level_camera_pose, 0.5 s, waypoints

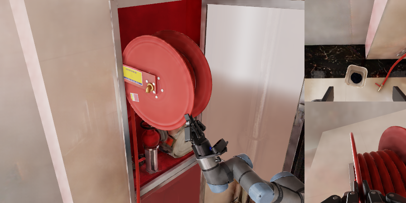R 124 511 890, -37 -86 36, 60 8 80, 11. L -314 1030 587, -28 89 35, 78 0 62, 87. Camera 2069, -2 44 90, 100 4 0
R531628473463414536560508580011 L421758397472589535578500562087

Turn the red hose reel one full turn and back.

R513653490467411532560507580008
